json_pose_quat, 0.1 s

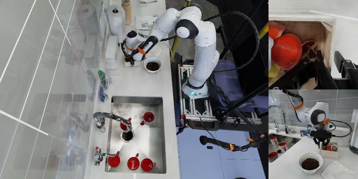R 495 -198 34, 0 1 -100, -17 98 1, 26. Camera 419 673 1262, 3 -45 -89, -100 -7 0
{"arm": {"position": [0.495, -0.198, 0.034], "rotation": [0.002, -0.087, 0.996, 0.003], "gripper": 0.026}}

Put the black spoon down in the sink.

{"arm": {"position": [0.490, -0.201, 0.078], "rotation": [-0.002, -0.088, 0.996, 0.004]}}
